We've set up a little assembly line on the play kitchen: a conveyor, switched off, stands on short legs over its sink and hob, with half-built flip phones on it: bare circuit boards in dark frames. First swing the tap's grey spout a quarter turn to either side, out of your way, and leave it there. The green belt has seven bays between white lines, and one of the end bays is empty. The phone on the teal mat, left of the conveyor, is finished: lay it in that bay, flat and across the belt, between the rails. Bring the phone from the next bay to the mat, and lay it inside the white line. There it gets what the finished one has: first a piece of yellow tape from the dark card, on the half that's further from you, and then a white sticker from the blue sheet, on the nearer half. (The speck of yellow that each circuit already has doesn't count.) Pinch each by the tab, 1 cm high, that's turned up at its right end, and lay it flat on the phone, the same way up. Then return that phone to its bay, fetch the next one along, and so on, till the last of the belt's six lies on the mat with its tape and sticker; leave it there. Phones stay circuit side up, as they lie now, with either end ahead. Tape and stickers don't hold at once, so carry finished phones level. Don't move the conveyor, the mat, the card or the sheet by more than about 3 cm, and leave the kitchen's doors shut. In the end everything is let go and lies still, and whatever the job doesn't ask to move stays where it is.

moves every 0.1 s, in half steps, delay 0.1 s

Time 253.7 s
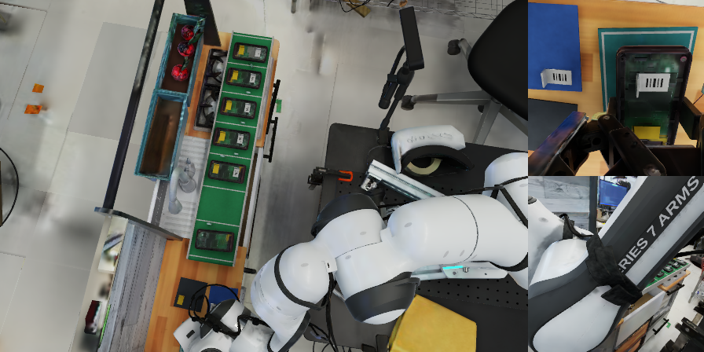C576 R454816210482598501493500400059e540679260

R513426557500502497490
R519428585498504496490
R524430604498504496490
R527434619497502495490
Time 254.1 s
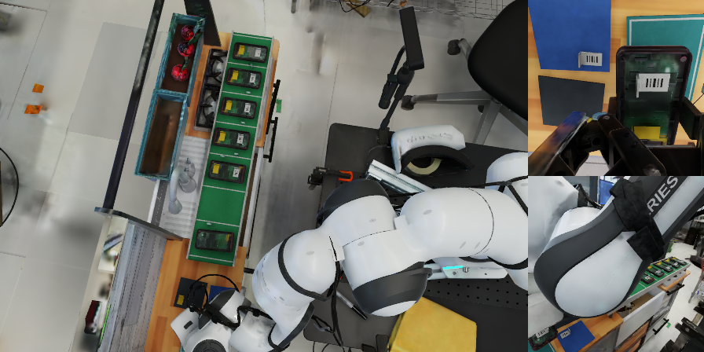C576 R454806219481598503491501400059e542669265

R530436629
R531444635495498496490
R531452637
R530464642496498499490
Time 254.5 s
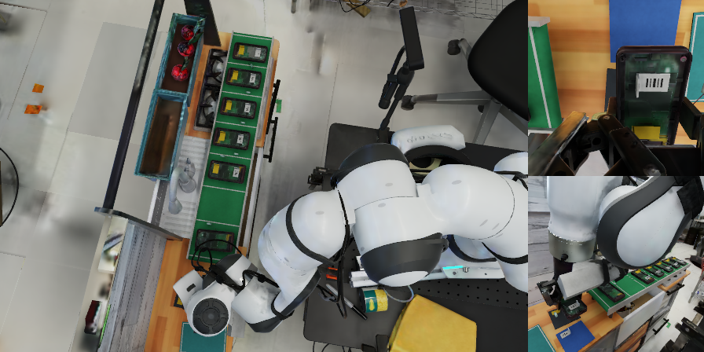C576 R457797240483598504487502401059e545657276

R529472643
R528480648496498499490
R524486652
R522490656494498501490
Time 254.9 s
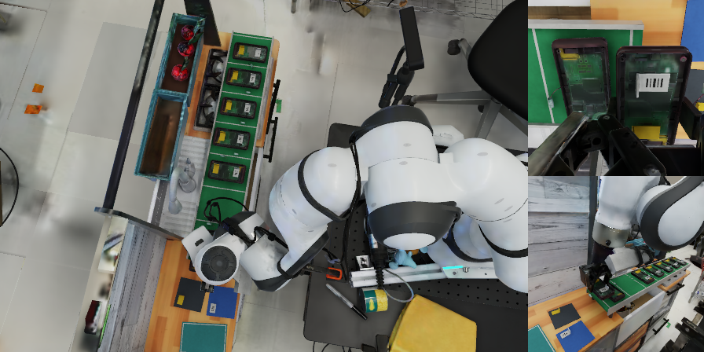C576 R462794265484599504485502401059e550651289

R519492656496498502490
R514498642
R510502628496498502490
R502512597
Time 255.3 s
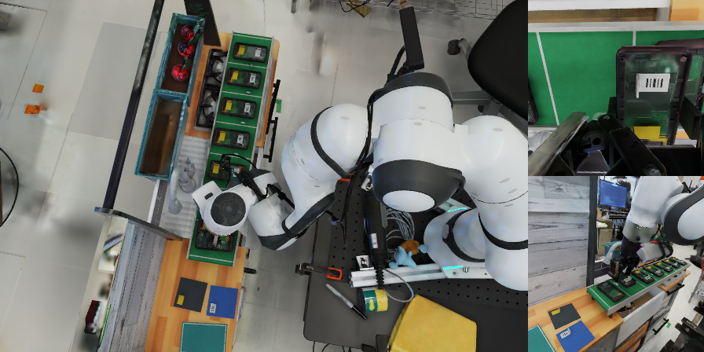C576 R467794292484599504482502402059e555649301

R497520572
R490532538496496502490
R485544516496496502490
R480550499496494502490
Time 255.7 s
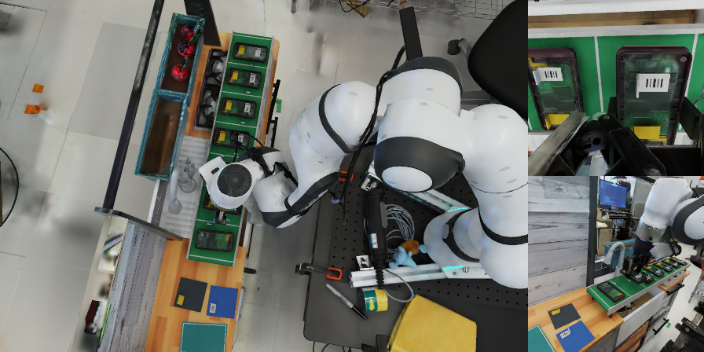C576 R470796305485599505481502402059e557649307

R474552497496494502490
R468548498498494503490
R463544501499494504490
R463538501499494504490
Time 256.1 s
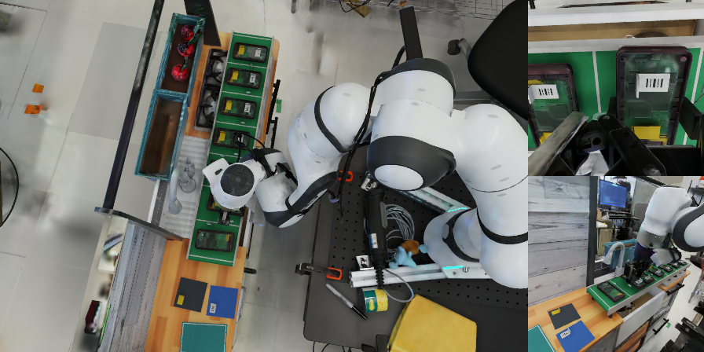C576 R472801304486599503481500402059e556652308

R463534501499494504490
R464528500499494504490
R463524501501494506490
R466520501501494506490
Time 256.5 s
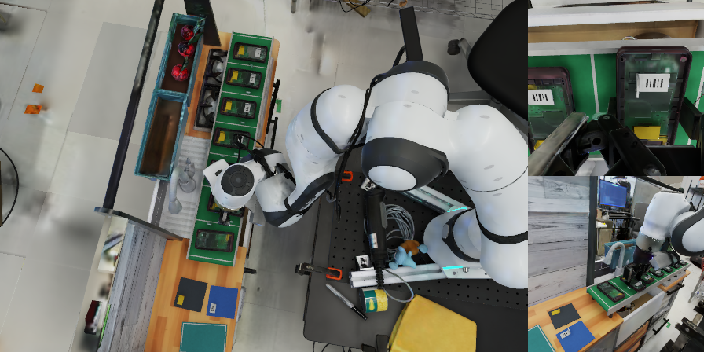C576 R471804304485599503481500402059e554655309

R466516501500494503490
R467516499
R466514501
R467516499
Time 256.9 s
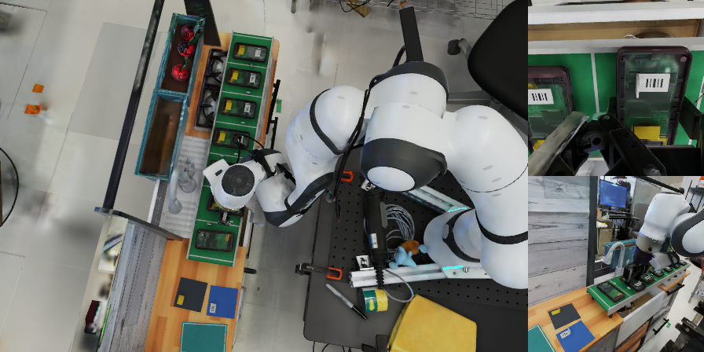C576 R471804304485599503482500402059e554655308

R470514499
R477510500
R484504500
R492498501
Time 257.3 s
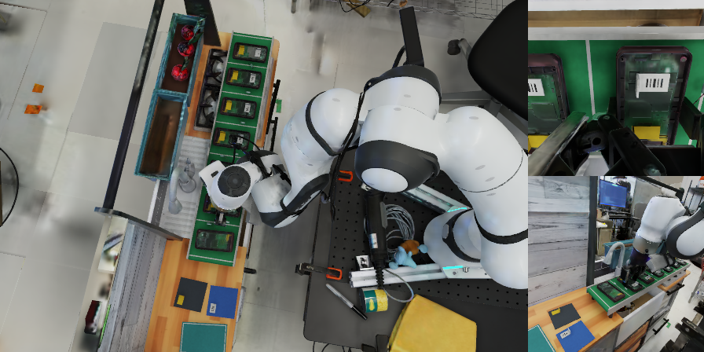C576 R468807304483599502484500401059e553658309

R499494502
R502494501
R504496501
R507498501
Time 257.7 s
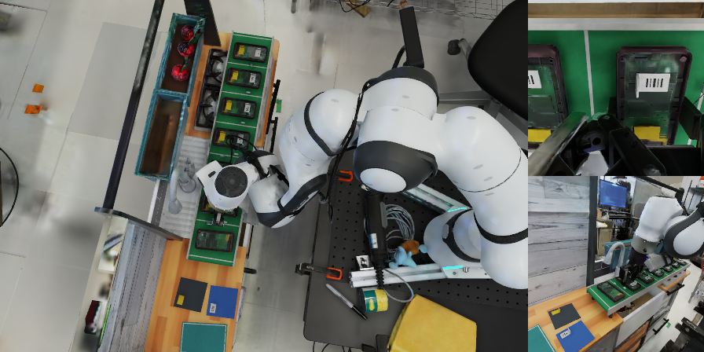C576 R466807304483599503484500401059e552659309

R507498501
R507498501
R506498499
R506498499
R507498498
R505498497
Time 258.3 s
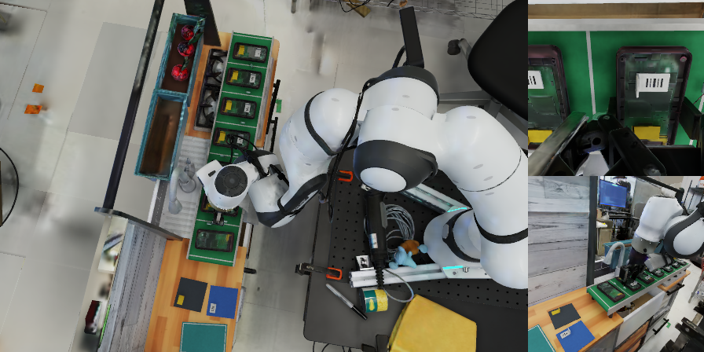C576 R466807305484599503484500401059e552659309

R505498497
R504496498
R503496500
R502496501
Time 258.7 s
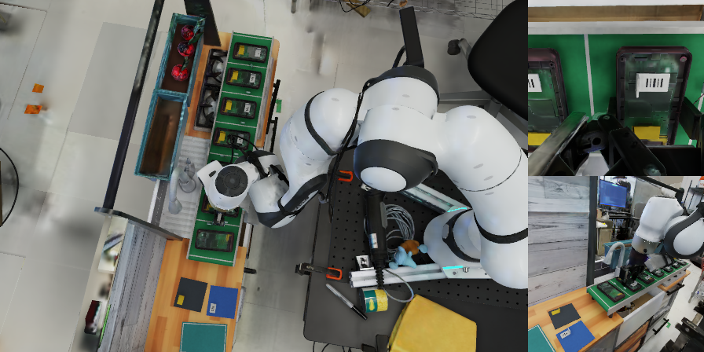C576 R467807304484599502484500401059e552659309

R502496501
R502496501
R502496501502500501528
R502494501502500501528
R500496500502500501528
R500496500500502503520
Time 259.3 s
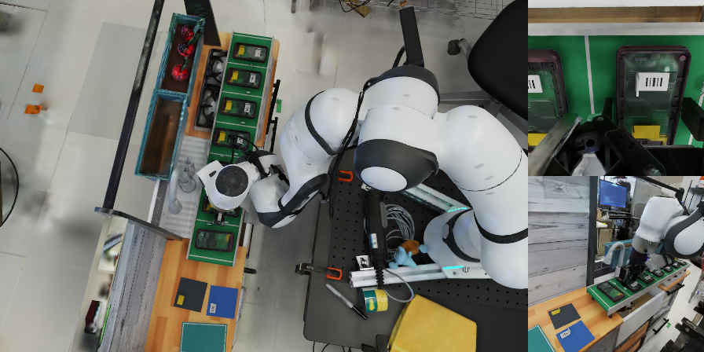C576 R467806304484599502484500401073e553659309

R500492500500502503508
R500488500
R499470502
R499452502
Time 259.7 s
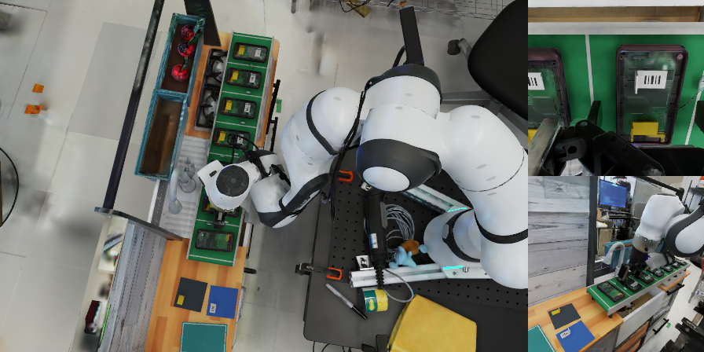C576 R467805304484599502484500401087e553657309

R496442486500500500500
R494436469
R487452436500496497500
R480470407500494497500
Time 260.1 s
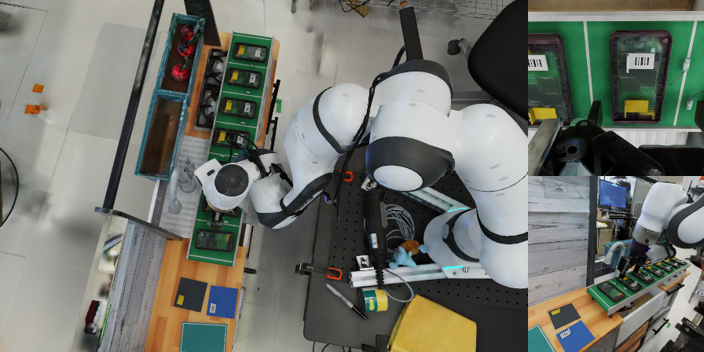C576 R465797302482598502484499401087e555652307

R473498389500492497500
R470520381501494496500
R471534402
R468544425
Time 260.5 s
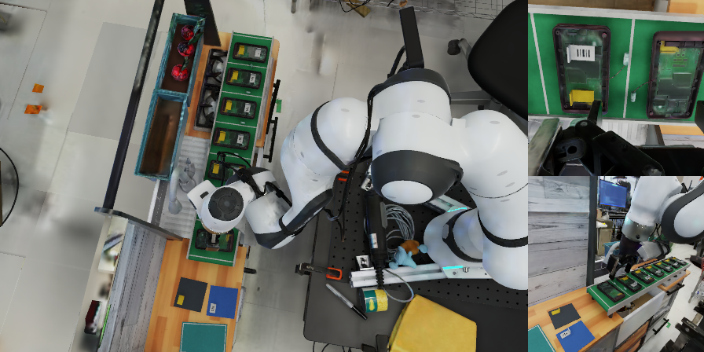C576 R463794286483598501490499400087e554650302

R467548461
R469548488
R472542503
R474532507
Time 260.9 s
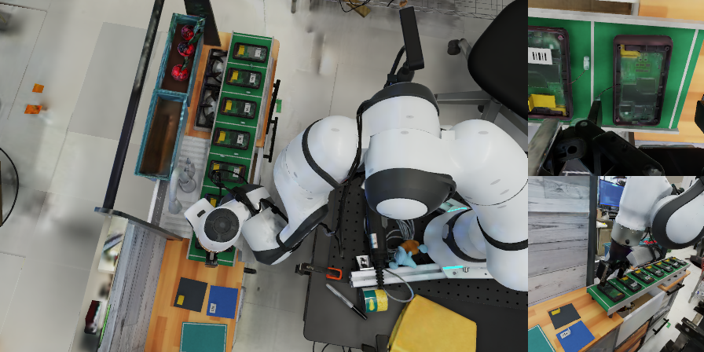C576 R463797278484599500491499400087e551652298

R475526503
R476520501
R477520500
R477520500
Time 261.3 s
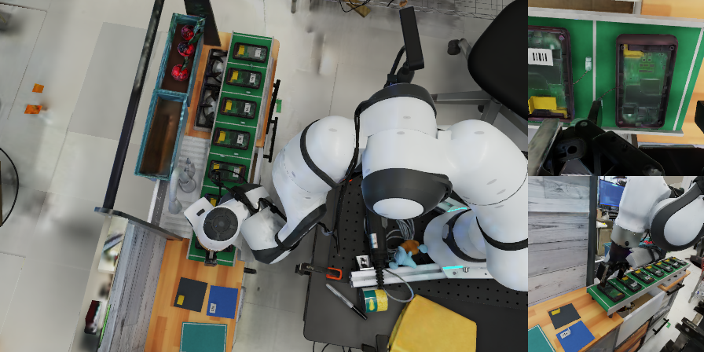C576 R462798278484599500491499400087e550654298

R480520499
R483516499
R489508501
R495502503
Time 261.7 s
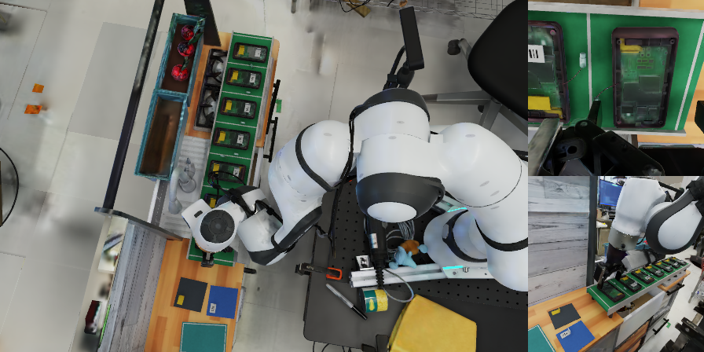C576 R460801278484599501489499401087e549656297

R499496504
R502494504
R503494502
R505494504
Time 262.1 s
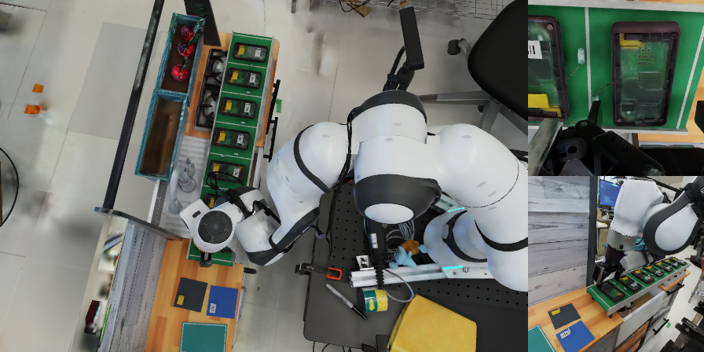C576 R459801278484599501488499401087e548657297

R505494504
R503494502
R504494501
R504494501
